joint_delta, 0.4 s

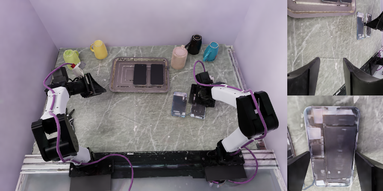R joints 13 90 45 -24 13 27, 294 -262 20, 39 -13 -91, -30 -95 1, 78. L joints 14 85 59 -34 53 -2, 325 243 167, 49 -71 -51, -22 -67 71, 41. Camera -187 61 965, 51 -2 -86, -7 -100 -2

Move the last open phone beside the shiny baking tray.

R503399502489511524460 L500500500500500500499
